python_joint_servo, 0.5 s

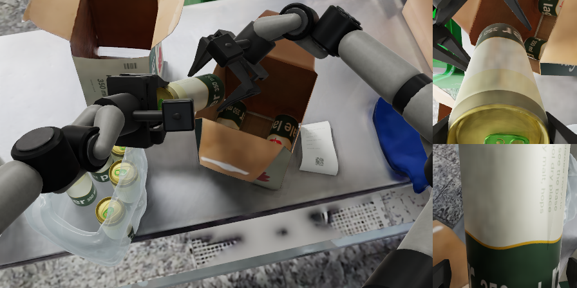R joints -66 42 -58 -77 37 -18 -81, 477 -52 316, -25 75 -61, 87 45 19, 77. L joints -100 62 -90 -118 33 6 -24, 430 29 378, 46 -60 -66, -76 11 -64, 56. Camera -8 40 1100, 43 -10 -90, -22 -98 0
right.servo_j([-1.153, 0.741, -1.008, -1.348, 0.645, -0.308, -1.417])
right.gripper.move(0.077)
left.servo_j([-1.748, 1.081, -1.571, -2.051, 0.572, 0.101, -0.411])
left.gripper.move(0.056)

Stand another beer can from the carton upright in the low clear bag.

right.servo_j([-1.183, 0.749, -0.968, -1.258, 0.671, -0.350, -1.524])
right.gripper.move(0.078)
left.servo_j([-1.751, 1.085, -1.568, -2.047, 0.570, 0.094, -0.422])
left.gripper.move(0.045)
